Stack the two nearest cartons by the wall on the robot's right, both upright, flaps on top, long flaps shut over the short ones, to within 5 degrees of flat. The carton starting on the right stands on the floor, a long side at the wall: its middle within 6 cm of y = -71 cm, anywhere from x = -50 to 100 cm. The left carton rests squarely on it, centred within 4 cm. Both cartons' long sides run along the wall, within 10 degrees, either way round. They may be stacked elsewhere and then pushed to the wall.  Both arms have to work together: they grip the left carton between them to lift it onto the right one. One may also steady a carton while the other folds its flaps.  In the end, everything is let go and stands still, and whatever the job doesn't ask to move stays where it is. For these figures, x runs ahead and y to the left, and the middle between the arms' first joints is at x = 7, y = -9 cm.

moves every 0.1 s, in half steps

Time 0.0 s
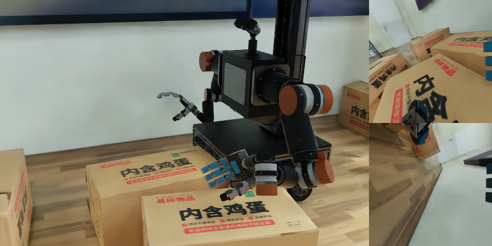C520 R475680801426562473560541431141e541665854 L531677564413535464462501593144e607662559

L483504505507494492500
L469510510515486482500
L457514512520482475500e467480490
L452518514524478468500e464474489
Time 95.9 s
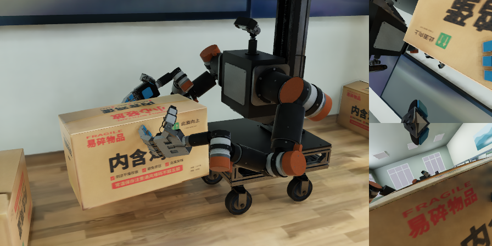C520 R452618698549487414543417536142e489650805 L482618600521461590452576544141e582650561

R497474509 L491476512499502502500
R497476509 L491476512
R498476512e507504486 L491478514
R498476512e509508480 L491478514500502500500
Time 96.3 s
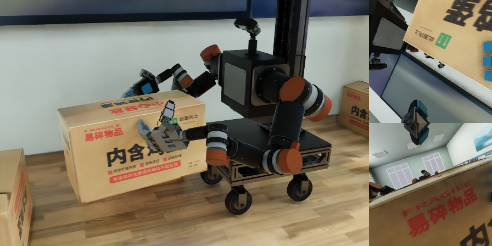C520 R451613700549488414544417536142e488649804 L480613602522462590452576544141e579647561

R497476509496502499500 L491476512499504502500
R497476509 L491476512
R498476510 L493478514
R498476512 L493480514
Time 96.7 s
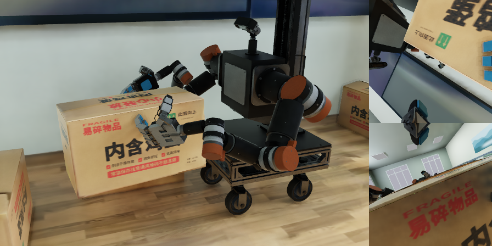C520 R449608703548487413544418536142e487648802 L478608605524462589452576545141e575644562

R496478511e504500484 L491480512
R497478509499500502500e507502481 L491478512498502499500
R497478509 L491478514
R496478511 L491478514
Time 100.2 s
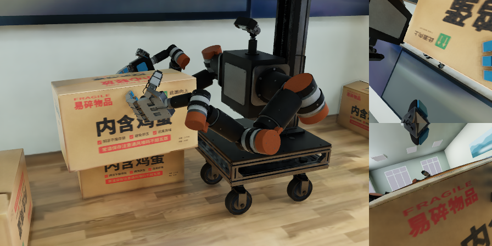C520 R443588717545487412547419536142e481639797 L468587618527464589452575545141e560628568

R497498508 L497500509
R497498508 L496498511
R499498508 L496498511
R499498508498500499500 L497500509
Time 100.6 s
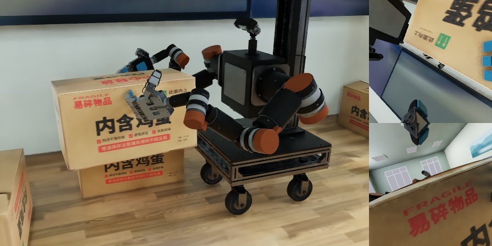C520 R442588719545487412547419536142e481639799 L467587620527464589452575545141e560628569

R499498508 L496500511
R499498508 L495500513
R497498509 L497500514500502500500
R498498510e504504495 L497500514
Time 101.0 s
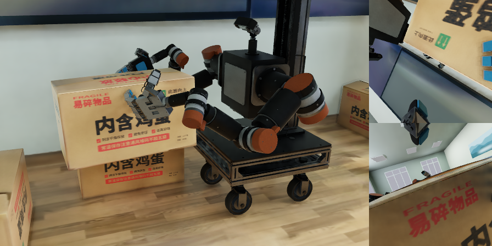C520 R441588721545487412547419536142e481639800 L466587622528464589452575545141e559628571

R498498510e505504493 L495500513
R498498510 L495500513
R498500512500502500500 L496500516
R498500512 L496500516
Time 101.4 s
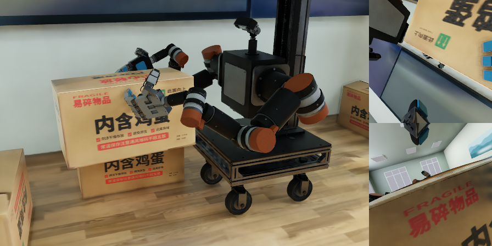C520 R440588724544487411547419536142e481640800 L465587625528464589453575545140e558627572

R498498512 L494500515e491502520
R498498512 L494500515e491502520
R496498511 L496498516
R495500513 L496500516
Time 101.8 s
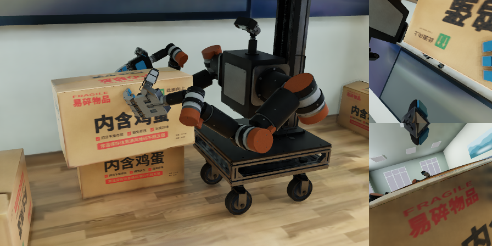C520 R439588727544487411547419535142e481640801 L463587627528464589453575545140e556628575

R497500514 L494500515
R497498514 L494500515500502500500
R497498514 L496500516
R497500514e504506495 L496500518
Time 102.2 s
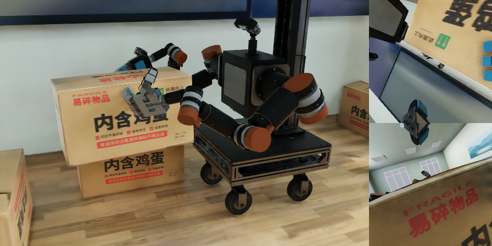C520 R438588730544487411547419535142e480640803 L462587631528464589453575546140e555627577

R497500514e505506493 L494500517
R497498514 L494500515
R497498514 L496500518
R497498514 L496500518
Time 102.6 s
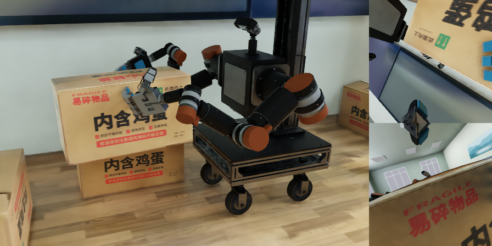C520 R437588733544487411547419535142e481641804 L461587634528464589453575546140e554627579

R497500514 L494500515
R495500513 L494500517e492500523
R495498513 L496500518e492502523
R497498514 L496498518502502501500
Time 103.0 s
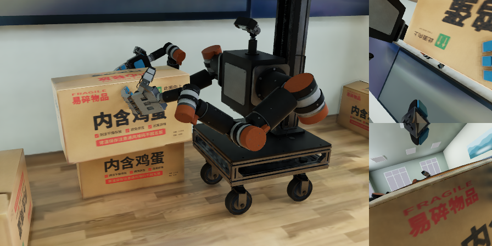C520 R436588737544487411547419535142e480641805 L459587637528464589453575546140e553627583

R497500514 L494500515
R497500514e503504497 L494500515
R497498514e501504496 L496500518
R498498512499500502500 L496500518
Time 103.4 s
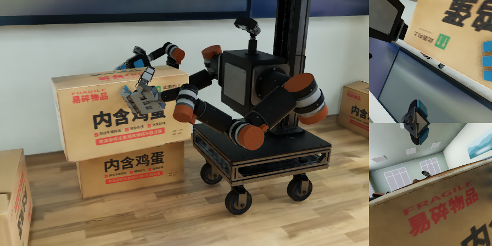C520 R435588740544487411547419535142e480641806 L458588640529464589453575546140e552626585

R496500511 L496500516
R496500511 L496500516
R497498514 L496500516
R497498514 L496500516
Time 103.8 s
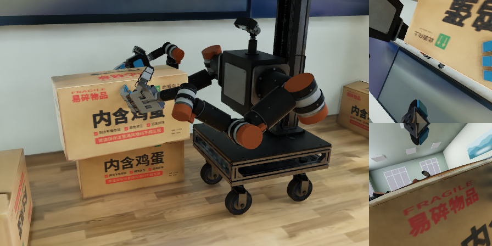C520 R434588743544487411548419535142e480642808 L457588643529464589453575546140e552626587

R498498512 L496500518
R498500512 L496500518e494498523
R497500514 L496500516e494500523
R497498514 L496500516
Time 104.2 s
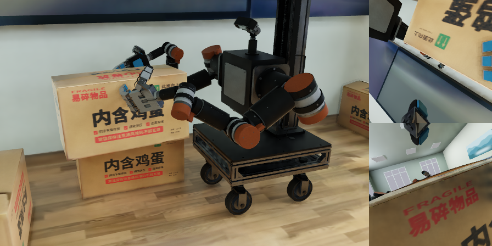C520 R433588746544487411548419535142e480642810 L456588646529464589453575546140e551626590

R500498513 L496500516
R500500513 L498500516
R499500515 L498500516
R499500515 L498502516
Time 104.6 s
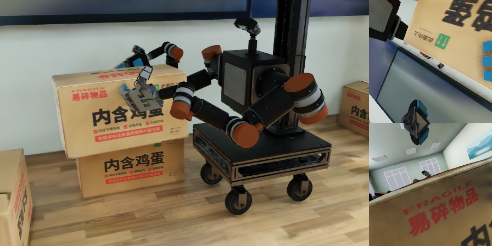C520 R433588749544487411548419535142e480642812 L455588649529464589453575546140e550626592

R500500513 L498500516499502502500
R500500513 L498500516
R499498515500502500500 L498500516
R499500515 L498502518
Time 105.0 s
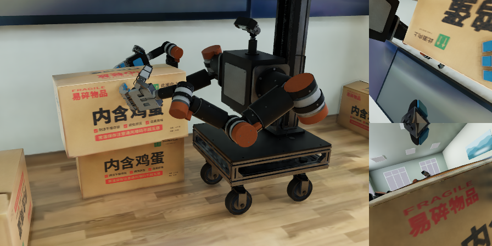C520 R432589752543487411548419535142e479642814 L455588653530464588453575546140e550626594

R500500513e500500523 L498500516
R500500513e499500527 L498500516
R499500515 L498502516
R499500515 L500500517
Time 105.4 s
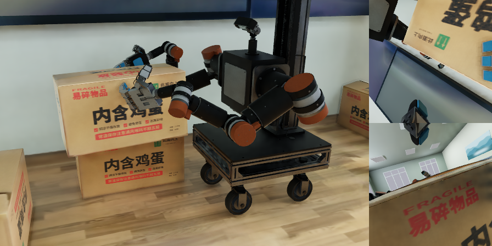C520 R432589755543487411548419535142e479642818 L454588656530464588453575546140e550625596

R499500508 L500500511
R500500506 L501500509
R501500509 L500500511
R501498509 L500500511
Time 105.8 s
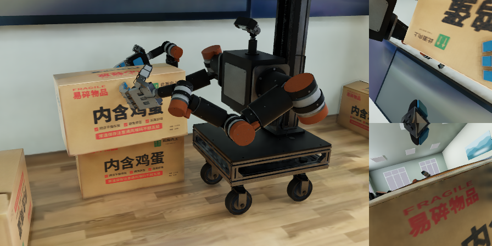C520 R432589757543487411548419535142e480642819 L454588658530464588453575546140e549625597

R502498507 L498502510
R502500507e501500522 L498502510
R500500506e502500524 L500500511
R500500506 L501500509e500494494
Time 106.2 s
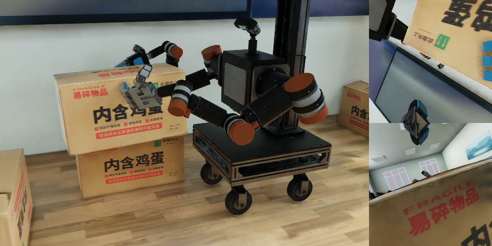C520 R431589759543487411548419535142e480642822 L454588659530464588453575546140e549625598

R500500504 L500500506e499494491
R500500504 L500502506
R500500504 L500500506
R501500503 L500500506
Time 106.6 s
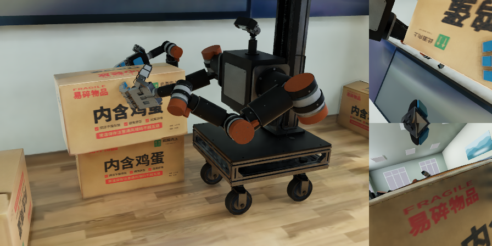C520 R431589760543487411548419535142e480642824 L454589661530464588453575546140e549625597

R501498503 L500500506
R500498504e502498518 L502500507
Re502498518 L500500504
R501502503 L500500504
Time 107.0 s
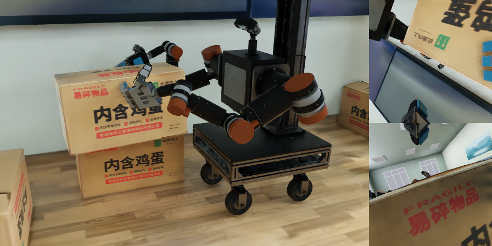C520 R431589761543487411548419535142e480642826 L454589661530464588453575546140e549625598

R501500503 L500500504
R501500503 L500500506
R501498503 L500500506
R501498503 L502500507
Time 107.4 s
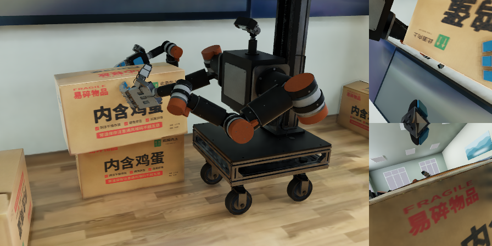C520 R431589762543487411548419535142e480642827 L453589662530464588453575546140e549624598

R501500503 L502500507
R501500503e502498518 L500500504
Re503498516
hold
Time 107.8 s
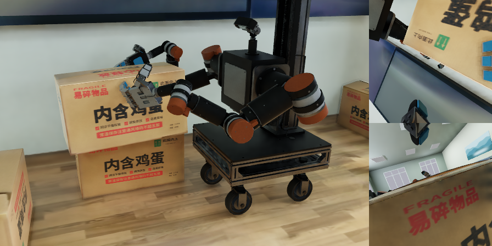C520 R431589763543487411548419535142e480642829 L453589663530464588453575546140e549624599

hold
hold
R500500504 L500500506
R501500509 L498502510
R500500511 L500502511
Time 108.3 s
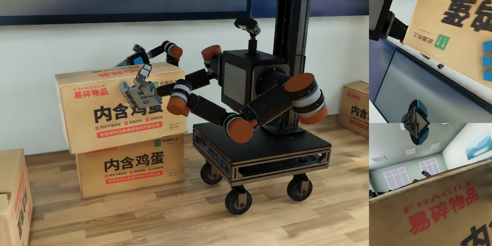C520 R431589764543487411548419535142e481642829 L453589664530464588453575546140e549624599

R500500511 L500502513500502500500
R500500511 L500502513
R502502511 L500502513
R501502513e506500524 L501502515
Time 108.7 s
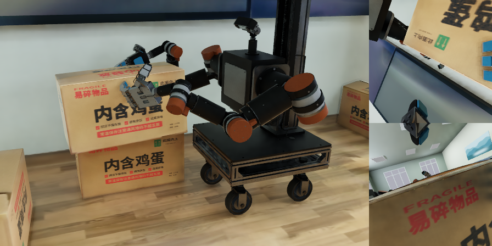C520 R431589767543487411548419535142e481642831 L453590667530464588453575547140e549624601

R501500513e506498525 L501502515
R501502513 L503502516
R501500513 L503502516e502498494
R503500516501500503500 L503502516e500498494
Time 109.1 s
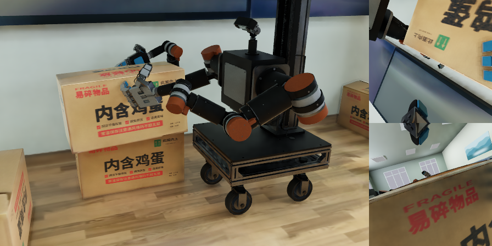C520 R431590770543488411548420534142e482642835 L453590670530464588453575547140e549624601

R503500516 L502504518
R503500516 L502502518
R503502516e509500527 L504502518502500501500
R503502516e510500529 L504502518
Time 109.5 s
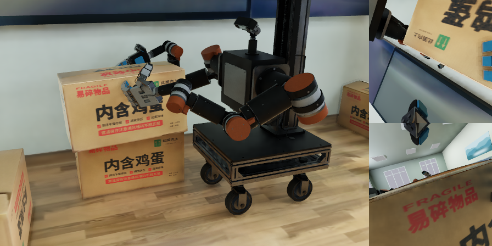C520 R432590774543488411549420534142e483642839 L454591673530464588453575547141e549624602

R503502516 L504504518
R505500517 L504502518
R505502517 L504502518499502502500e500496496
R503502516 L504502518e500496494
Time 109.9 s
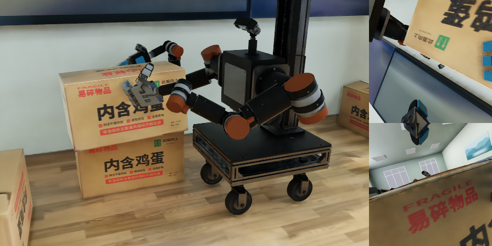C520 R432590777543488410549420534142e485643843 L454591677531464588453574547141e549624603

R503502516 L504504518
R503500516e513500528 L504502518
R503500516e514500531 L504502518
R502502518501500503500 L501502520
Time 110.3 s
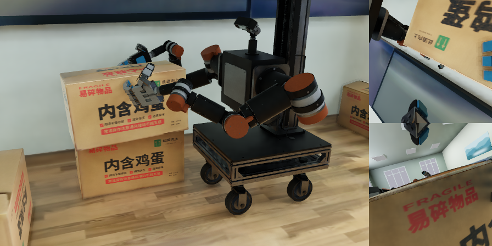C520 R433591781543489410549420534142e487643847 L455592681531464588453574547141e549624604

R503502516 L502502518502500501500
R503502516 L502502518
R503502516 L502504518e500496496
R501500515e512496526 L502504518e500494496
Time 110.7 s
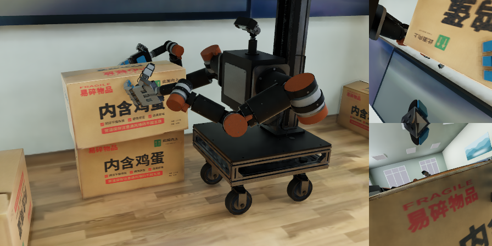C520 R433591785543489410550420534142e488643849 L455592684531463588452574548141e549624606

R501500515e513496528 L502504518
R502502518 L501502520
R502502518 L501504522
R502502518 L501504522
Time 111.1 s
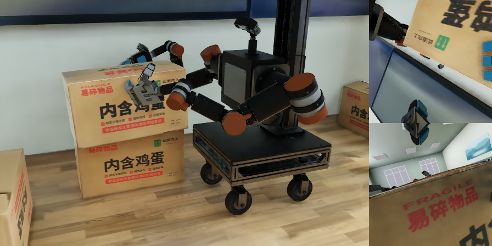C520 R433592789543489410550420534142e491643854 L455593688531463588452574548141e549624608

R502500518500500500500 L501504520
R500500517e513494524 L502504518502502501500
R501502515e516494527 L500504517
R501504513502502501500 L501504515e499492497
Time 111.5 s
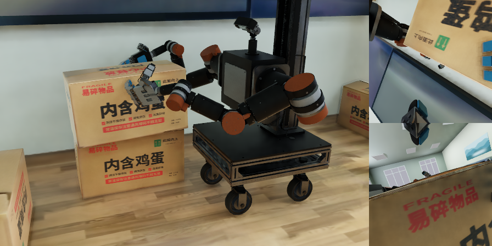C520 R433592792543490410550420533142e493642858 L455594692532463587452573549141e549623610

R503504510 L501504513e498492495
R502504507 L501506509
R500504504 L500504506
R501506503 L500506504
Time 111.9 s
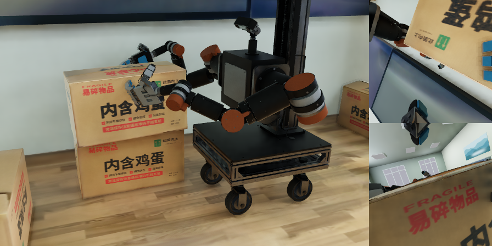C520 R433593794542490410551420532142e495643859 L455595694532463587452573549141e549623610

R501508503e512500513 L500508504
R499508502e514500514 L500508504
R499510502 L501510503
R502512501 L501510503
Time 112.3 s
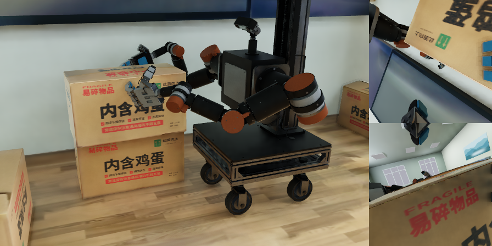C520 R433595795542490410551420532142e497643860 L455597694532463587452573549141e550624610

R503512499 L499510502
R501508498 L500506500
R499504502 L504504495
R497500508 L505502491
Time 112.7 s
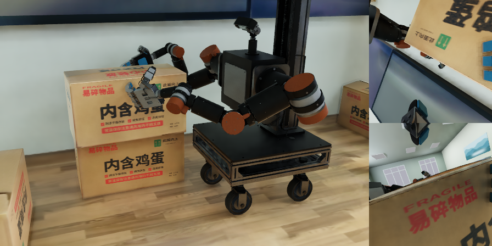C520 R433596795543490410551420533142e498645860 L455598693532463587452573549141e550625609

R497500508 L503500491e499498480
R498500506 L502500494e498494482
R498500506 L502502494
R498500506 L500500494
